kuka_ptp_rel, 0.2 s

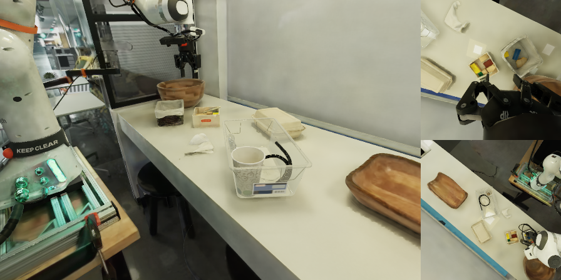R joints -3 21 18 -104 -9 124 6, 618 153 234, 0 -1 -100, -23 97 0, 70. Camera 19 -696 406, 57 69 -45, 75 -66 -6

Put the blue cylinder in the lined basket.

PTP_REL {A1 -0.04, A2 0.10, A3 0.02, A4 -0.04, A5 -0.02, A6 0.31, A7 -0.08}
GRIP(69.7)
